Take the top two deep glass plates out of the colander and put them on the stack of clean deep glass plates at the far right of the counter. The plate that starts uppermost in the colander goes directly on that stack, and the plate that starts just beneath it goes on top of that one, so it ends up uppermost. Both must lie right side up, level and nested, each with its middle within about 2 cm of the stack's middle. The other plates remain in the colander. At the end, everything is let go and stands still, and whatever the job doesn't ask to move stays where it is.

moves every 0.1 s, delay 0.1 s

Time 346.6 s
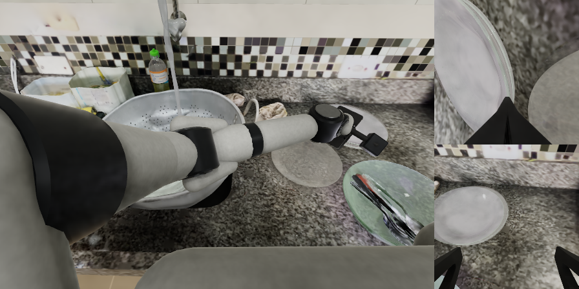C546 R643580342491547588600500510089e611584229 L591618365547579540440561449000e489567303

L502507503
L502507503
L501506503
L500505503
L501505503
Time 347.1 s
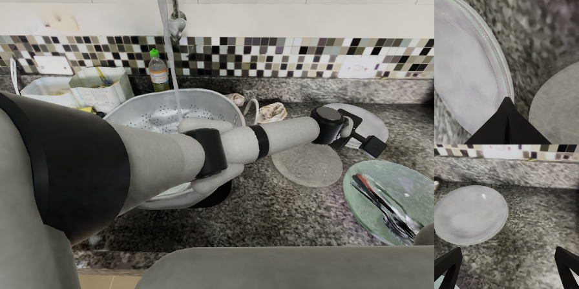C546 R643580342491547588600500510089e611584229 L592621366547579540440561449000e492567303

L500504502
L499503501
L497503501
L497502501
L497502501
L498502501
L498502500
L497502501
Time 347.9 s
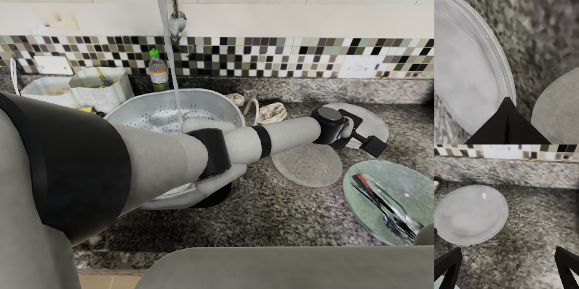C546 R643580342491547588600500510089e611584229 L593621367547579540440562449000e492567302

L498501500
L498501500
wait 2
L489483493501500500500
L480465486502502499500
L471455486503505497540
L467454491504507496540
L459462495504507497536
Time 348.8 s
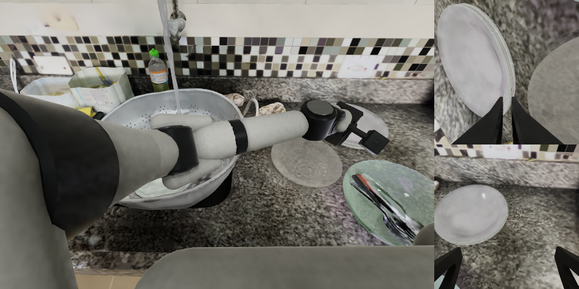C546 R643580342491547588600500510089e611584229 L586610361552576539440565453018e478566304

L456464497504508497515
L461469497503507498500
L465475499502505499500
L469479499501505499500
L470478498501506499500
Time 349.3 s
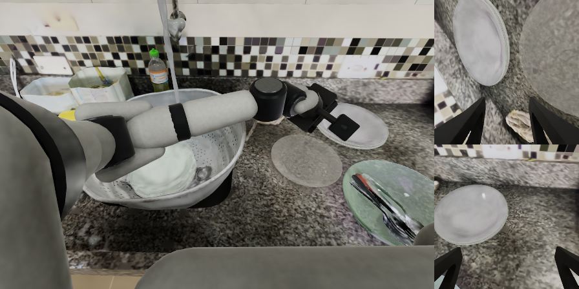C546 R643580342491547588600500510089e611584229 L566596359559573536439569461043e455561303

L468478499501505500500
L469479499502505500500
L469481498501505500500
L468482498501505500500
L469482498501505500500
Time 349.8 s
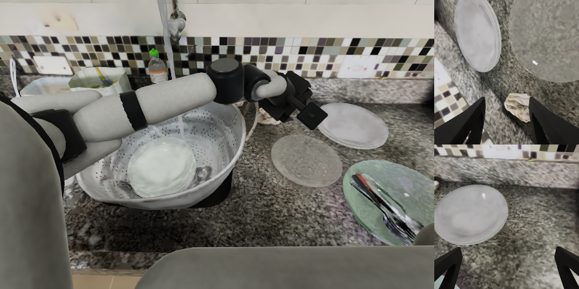C546 R643580342491547588600500510089e611584229 L550589359562572531436569467043e441555298

L468484498501504500500
L468485498501504500500
L468486498501504500500
L467489499
L467491498500502500500
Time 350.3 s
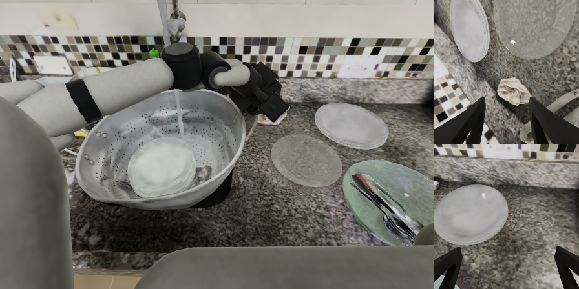C546 R643580342491547588600500510089e611584229 L532585359563573528433568470043e430549290

L468494497
L468495497500502500500
L467497496
L467498497500501500500
L466500497500501501500
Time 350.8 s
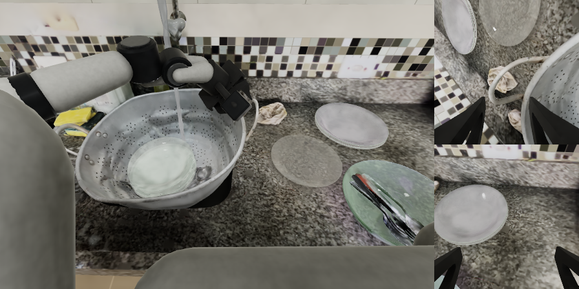C546 R643580342491547588600500510089e611584229 L514584358563574526432568472043e421543282

L467500496500501502500
L466501498
L466502498499500502500
L465503497
L467503497499501502500
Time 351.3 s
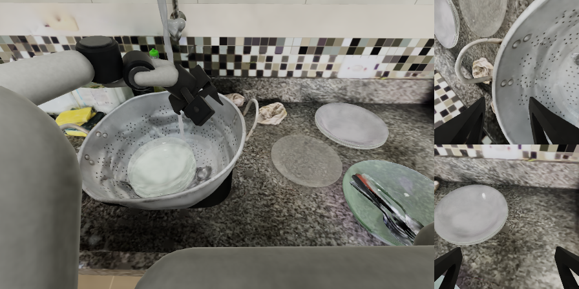C546 R643580342491547588600500510089e611584229 L497586355560576524429565471043e416538274

L467504496499501502500
L467505496500500503500
L467505496500500503500
L467506497500501503500
L466507497499501503500
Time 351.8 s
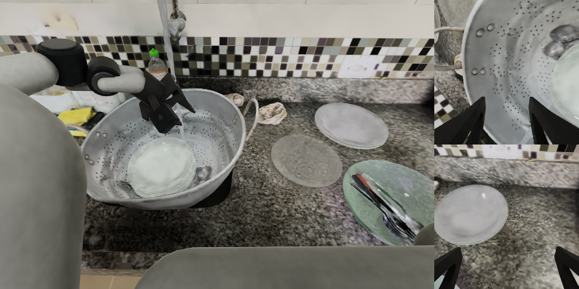C546 R643580342491547588600500510089e611584229 L480590353557579522426561470043e413534269

L468508496499500503500
L468509496499500503500
L468509496500501504500
L468509496500501504500
L470512495499501503500
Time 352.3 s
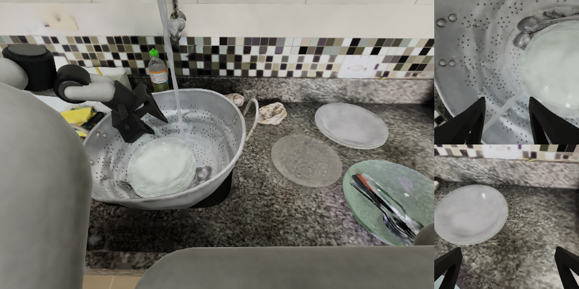C546 R643580342491547588600500510089e611584229 L462596350551583520422555469043e412533265

L471515495499500504500
L472516495498500504500
L475518495498501504500
L476521497499500504500
L480523495499501504500
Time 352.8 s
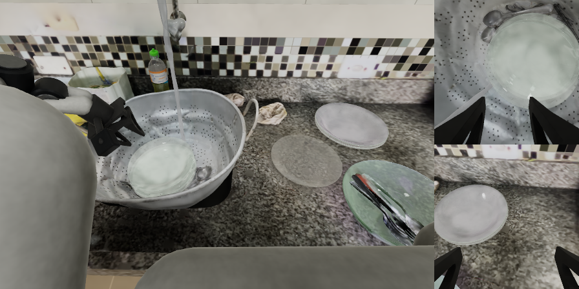C546 R643580342491547588600500510089e611584229 L447605347544588517418548467043e411535264

L482524494498501504500
L484521496499500503500
L489518497499501502500
L492515498499501502500
L496508501
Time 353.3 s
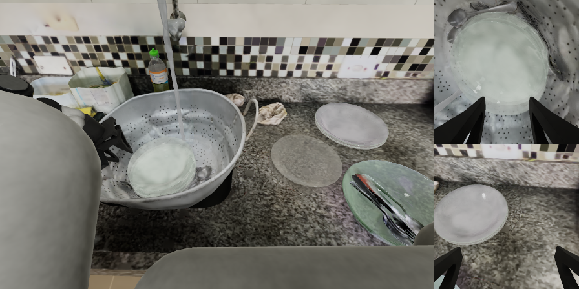C546 R643580342491547588600500510089e611584229 L436617344538591514415540466043e410539264

L499506501500501501500
L499505501
L499505501
L499504501500501500500
L500504501
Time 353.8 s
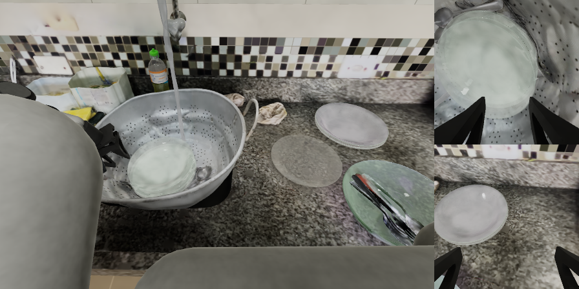C546 R643580342491547588600500510089e611584229 L433621343536593513414538466043e410541265

L500504501501501501500
L500504500
L501502501
L503498503
L503496504
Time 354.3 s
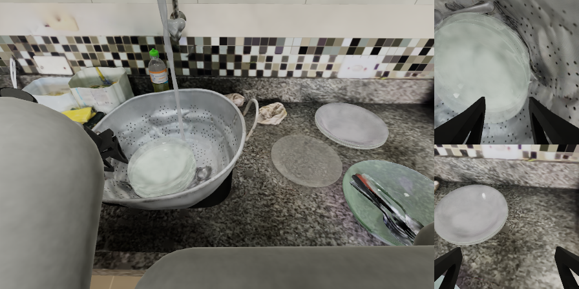C546 R643580342491547588600500510089e611584229 L432624342534593512413537466043e410542265

L504496504
L504496504
L504496504
L503497503
L503497502
L503498501
L502498501e499504499
hold
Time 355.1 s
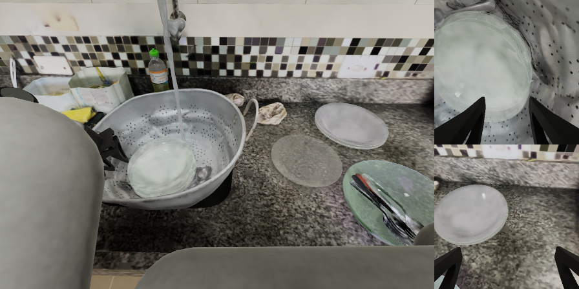C546 R643580342491547588600500510089e611584229 L432623343535593514413537466043e410543265

L500502497
L500503494
L499499499
L499498500
hold
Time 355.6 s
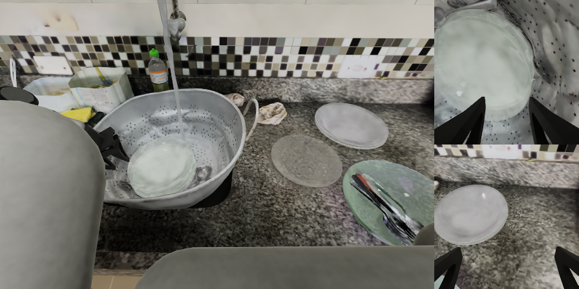C546 R643580342491547588600500510089e611584229 L433624343535593514413537467043e410544265

L500498501
L500498501
hold
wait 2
L498511507498501504500
L496525514496502507500
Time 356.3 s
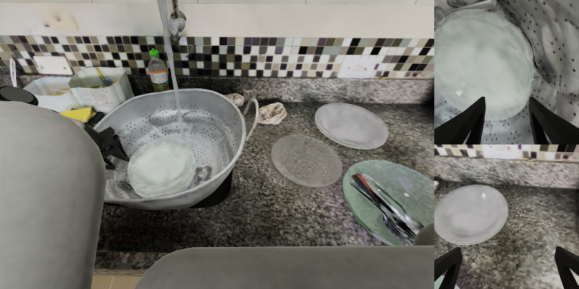C546 R643580342491547588600500510089e611584229 L432624344534593513413536467043e411545266

L499525515497502505500
L502525515497502504500
L497527517496502506500
L498523515497501505500
L504520514498502504500
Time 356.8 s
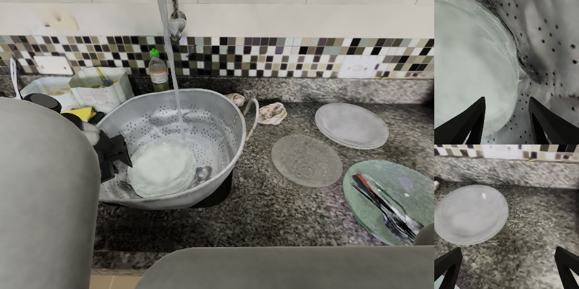C546 R643580342491547588600500510089e611584229 L429638350524597505409524467043e417557276

L499521515498503505500
L500524510498501503500
L511524504
L509518502
L503516498e507501506
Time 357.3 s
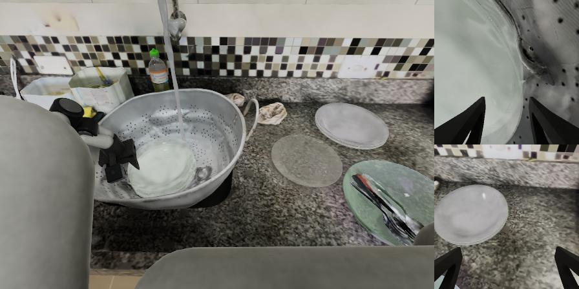C546 R643580342491547588600500510089e611584229 L430648355519598503407519470043e425566284

L501509498e504495505
L499503501
L498497505501499501460
L499499502501499501460
L498499501500500500471
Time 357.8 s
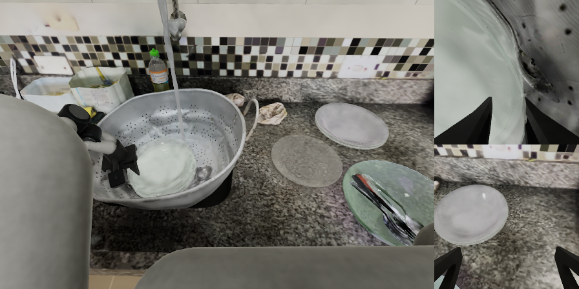C546 R643580342491547588600500510089e611584229 L431651354519598502407519469029e426566285

L498500501500500501473
L498498501500500500473
L497496500501499500474
L497488498502498496490e492486496
L495483497503497493490e488482492
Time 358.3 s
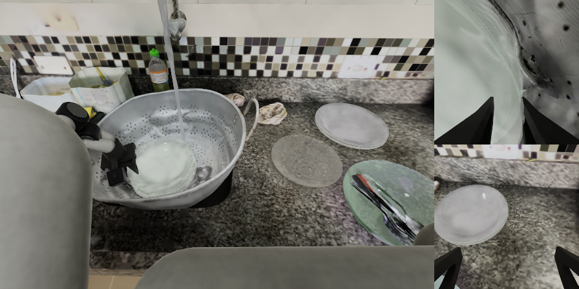C546 R643580342491547588600500510089e611584229 L431650354521598502407521469025e425565284

L494477495505496489477
L495473493506495485480
L495475491506496487484
L496482490504498490488
L499481491504499491490
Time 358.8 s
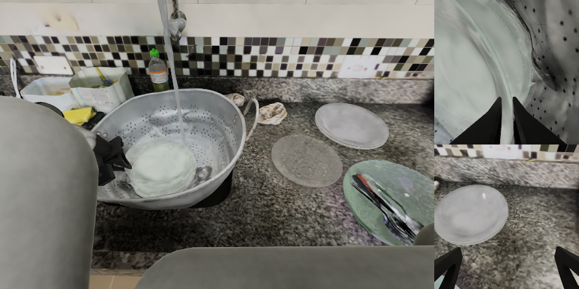C546 R643580342491547588600500510089e611584229 L431639351541590512416543467010e418559277

L501480492505500490492
L504468486505502489493
L507457481506504487495
L505449479505505489500
L504449480503505491500
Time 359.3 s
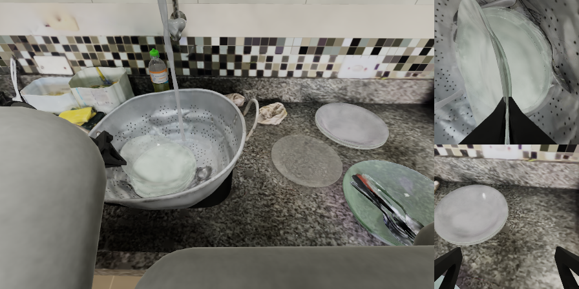C546 R643580342491547588600500510089e611584229 L433625345558580518425560474003e412552268

L503463491503503494500
L502481499502501497500
L502493502
L503494502
L503494502
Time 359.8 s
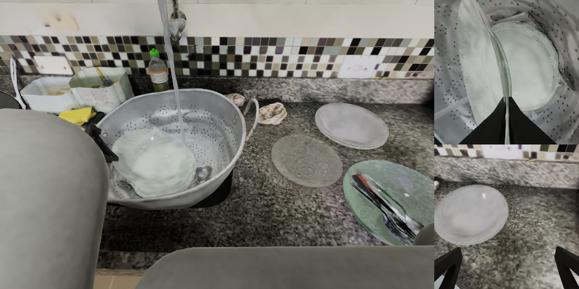C546 R643580342491547588600500510089e611584229 L433616341562577517427564477002e409545264

L503494502
L503494502
L503495502
L502496501
L501497501
L500498500
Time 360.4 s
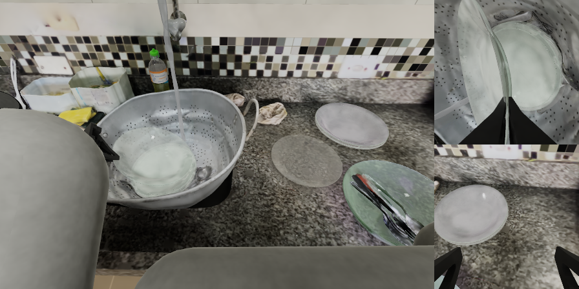C546 R643580342491547588600500510089e611584229 L434615341563575518428566478002e409545264

L499498501
L499498501
hold
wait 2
L509479499499502498498
L518459498499504496498
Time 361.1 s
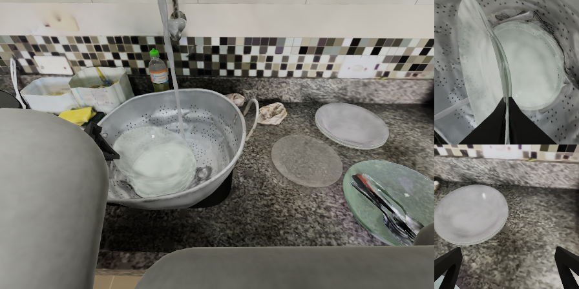C546 R643580342491547588600500510089e611584229 L435614341564575517428566478002e410544264

L524446499500505495498
L523446499500505497498
L526451497499505497498
L529452497499504496498
L532453499500504496498
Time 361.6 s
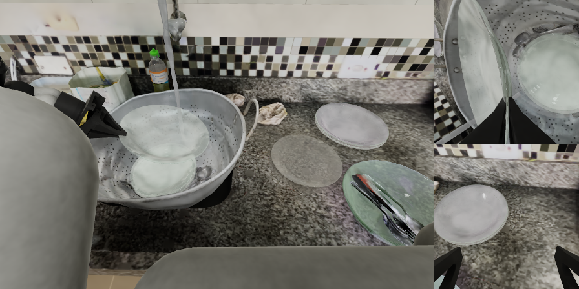C546 R643580342491547588600500510089e611584229 L447591340571570512433572481002e411534264

L535453500500504496498
L541459500500504497498
L544463501500503497498
L541477502
L541486501
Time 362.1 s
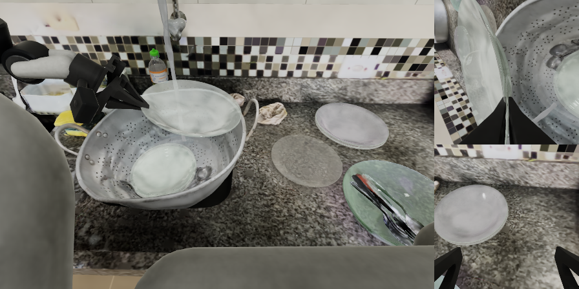C546 R643580342491547588600500510089e611584229 L466572341576565508437576484002e414524265

L537495500
L536499501
L537500503500499500498
L538500503
L538501503499499499498
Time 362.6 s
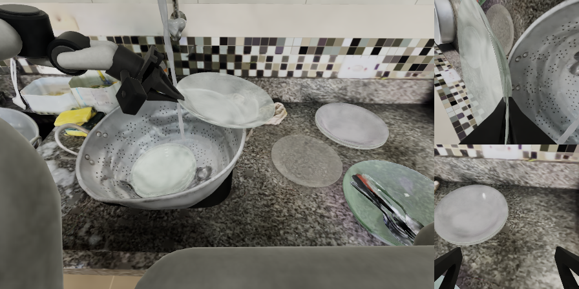C546 R643580342491547588600500510089e611584229 L484570343576565509437576484002e416523267

L537501505e503509513
L537502506500499500498e504510514
L538503506500499500498
L538504506499498500498
L537504505
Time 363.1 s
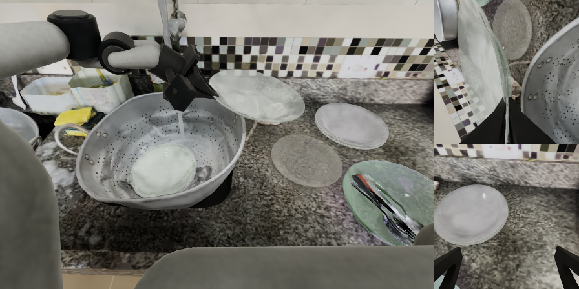C546 R643580342491547588600500510089e611584229 L502571347576564512438576482002e418527273

L538502505500499500498
L539502506500498500498
L538504506500498500498
L538505506500498501498
L538505505
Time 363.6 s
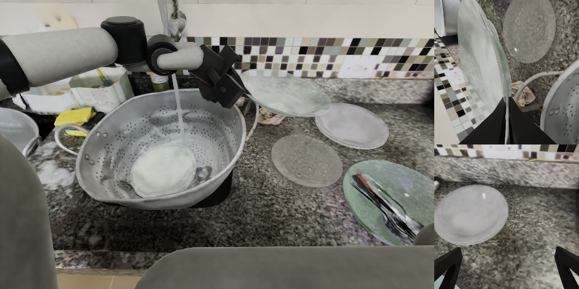C546 R643580342491547588600500510089e611584229 L519573352575564516439576478002e424531282

L538504505500499501498
L538505506500498500498
L535507509500496501498e518516519
L535508507500497501498e519517518
L536508507500497500498
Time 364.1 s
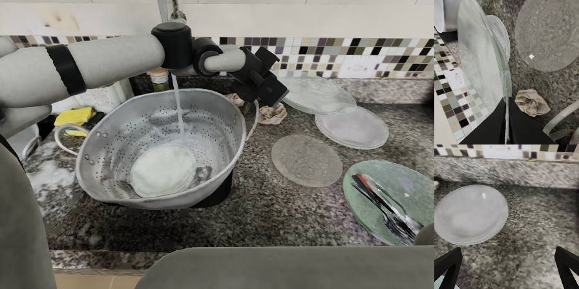C546 R643580342491547588600500510089e611584229 L537575356574565519440576475002e432536292

L537509506500497500498
L536511506500496501498
L536513506500496501498
L536513506500496500498
L535514506500496500498
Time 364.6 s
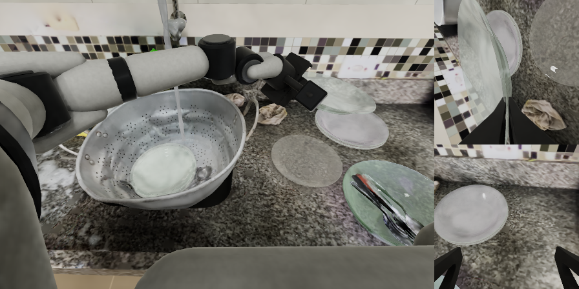C546 R643580342491547588600500510089e611584229 L555580360572565524442576470003e444543300

L535515506500496501498
L535514506500495501498
L536514505500495500498
L535516504500496500498
L535517505500495500498
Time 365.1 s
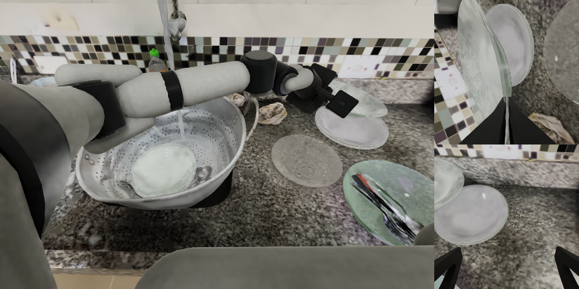C546 R643580342491547588600500510089e611584229 L571587364569566530444575464003e458549305

L534516506500495500498
L534515504500495500498
L532513503501496500498
L527511501501497500498
L523508501501497500498
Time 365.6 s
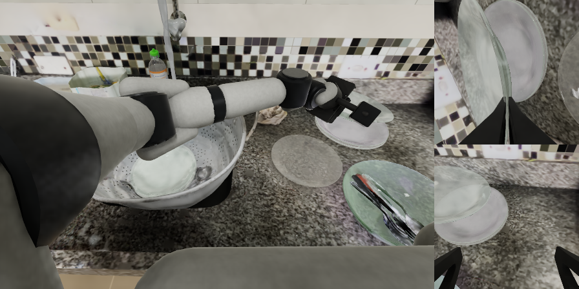C546 R643580342491547588600500510089e611584229 L584596368565567536447574458003e474554307

L516505501
L513504500501499500498
L511504501501499500498
L511504500501499500498
L510503500501499500498
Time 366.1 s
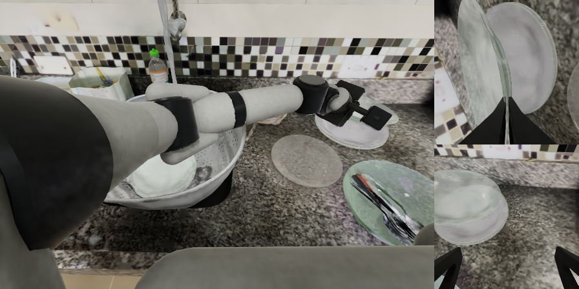C546 R643580342491547588600500510089e611584229 L591600369563567538448574456003e482556307

L509503500
L509502500501499500498
L509502500
L507501499
L505499499
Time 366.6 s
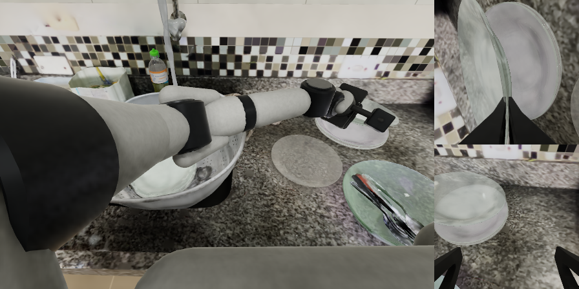C546 R643580342491547588600500510089e611584229 L594602370562568540449573455003e486556306

L503498499
L502498500
L502498499
L502498499
L502498499
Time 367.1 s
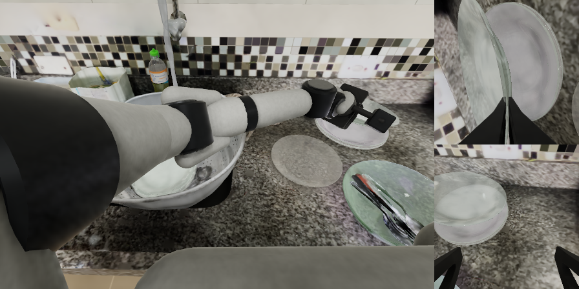C546 R643580342491547588600500510089e611584229 L594602370562567540449573455003e487557306

L502498499
L502498499
hold
hold
hold
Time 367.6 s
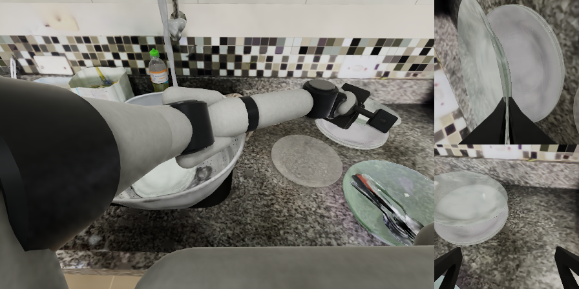C546 R643580342491547588600500510089e611584229 L595602370562567540449574455003e487557306

hold
L499505500498499502498
L498511500497500503498
L499516499497500502498
L499517499
L500513499
L501507498
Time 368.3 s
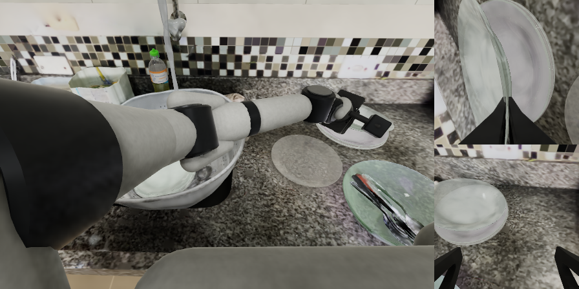C546 R643580342491547588600500510089e611584229 L594608370560570539448571453003e489558306

L503500500500501500514
L503497503500501500512
L502505502496501505516
L498515503491500510507
L496521500488500513506
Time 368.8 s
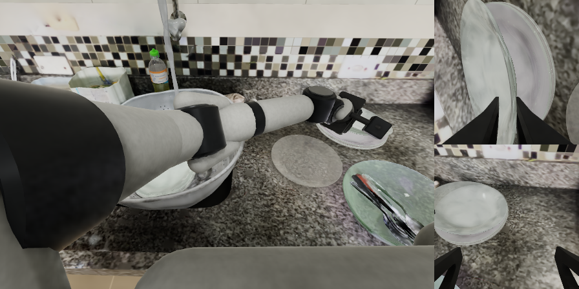C546 R643580342491547588600500510089e611584229 L595610371559573536445568451018e492558305

L498520498489500513500
L497511494493500508500
L496503491497500502500
L491499489
L481503491
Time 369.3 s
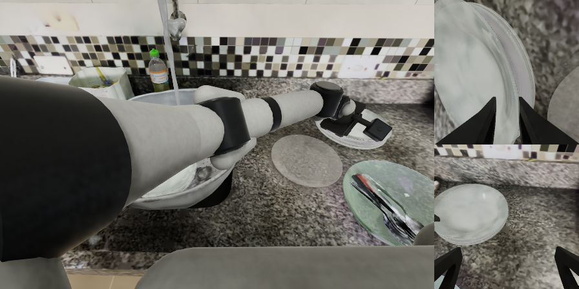C546 R643580342491547588600500510089e611584229 L595615368550582527438556445022e498555304

L479494491502499499508
L479487491504499497508
L479482493507494500520
L478481495508489504516
L478472492507493502509
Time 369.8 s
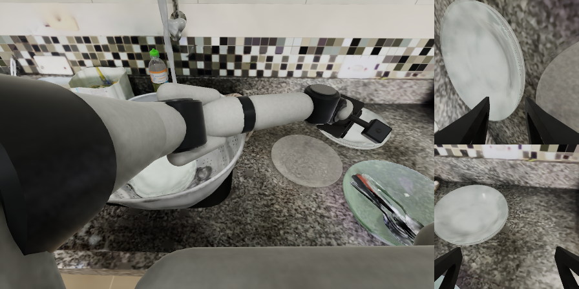C546 R643580342491547588600500510089e611584229 L588608364550578538443563447039e483555307

L476465490505498500500
L469473497504500499500
L468482501503502498500
L478494502
L487501503
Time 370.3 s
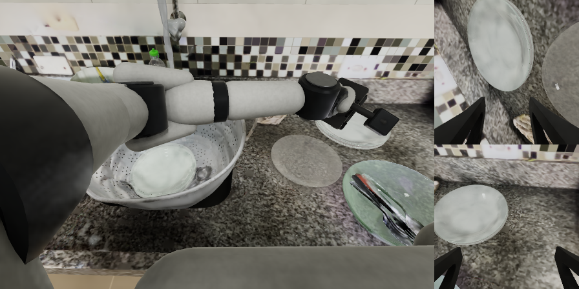C546 R643580342491547588600500510089e611584229 L580592360554571546445570454043e471549307

L495504500
L497503500
L497503500
L497503500
L497502500
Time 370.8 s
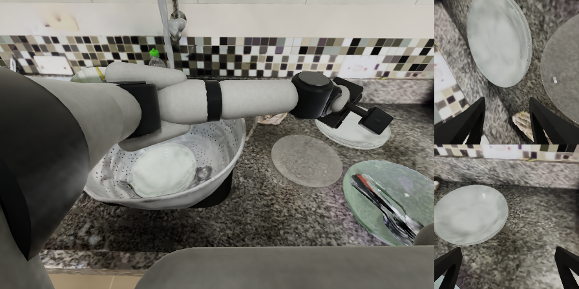C546 R643580342491547588600500510089e611584229 L578592360554571545446570454043e469549307

L498501500
L498501500
hold
hold
hold
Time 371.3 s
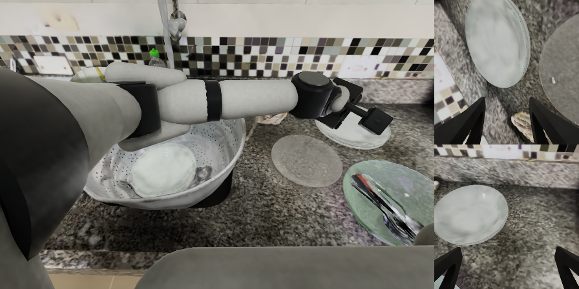C546 R643580342491547588600500510089e611584229 L578593360553572545445570454043e469549307

hold
hold
hold
hold
hold
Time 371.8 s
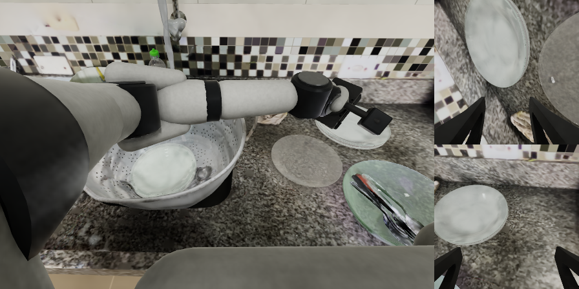C546 R643580342491547588600500510089e611584229 L578593360553572545445570454043e469549307

hold
hold
hold
hold
hold
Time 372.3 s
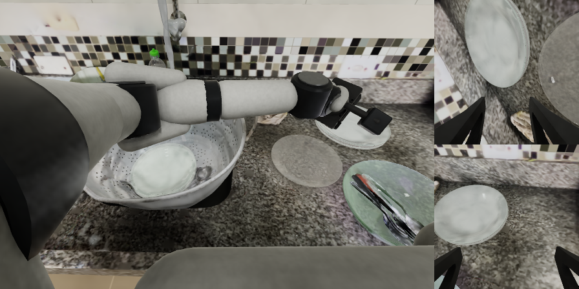C546 R643580342491547588600500510089e611584229 L578593360553572545445570454043e469549307

done
